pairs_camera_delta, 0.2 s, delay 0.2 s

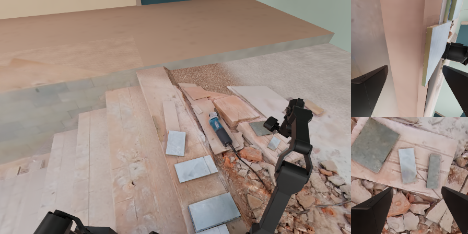R 529 104 877, 26 47 84, 66 55 -51, 69. L 3 522 644, 84 30 45, 52 -68 -52, 80. Camera 828, -1 -69 -73

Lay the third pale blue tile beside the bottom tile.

R: position x=+0 y=+0 z=+0 rotation rx=+0.0 ry=+0.0 rz=+0.1 grip=+1 | L: position x=-19 y=+13 z=-5 rotation rx=-0.8 ry=-3.1 rz=+2.4 grip=-1
